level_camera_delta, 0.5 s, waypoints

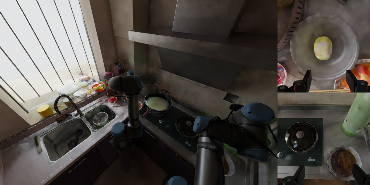R 514 554 347, 31 88 36, 76 0 -65, 87. L -137 852 1052, -13 99 -4, 96 12 -27, 66. Camera 1176, 0 62 78, 100 0 0

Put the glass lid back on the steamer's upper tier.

R500500500500500500501 L672420406516542479501
